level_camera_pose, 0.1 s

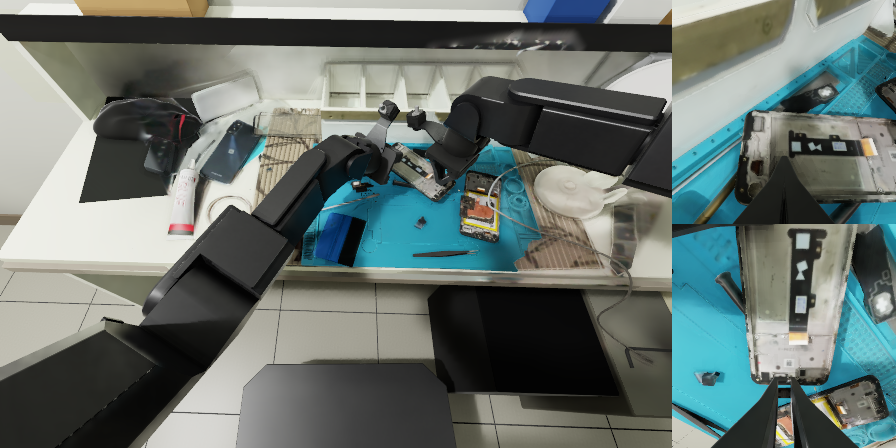R 207 461 366, -1 100 0, 71 0 71, 9. L 121 482 435, 66 57 49, 68 -16 -72, 0. Base. Camera 509, 0 87 50, 100 0 0
R552615342499600500571500571009 L530621359566557549568484428000 B500500500

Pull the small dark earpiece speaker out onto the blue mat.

R551615341499600501570501571005 L530620360564559549568485429000
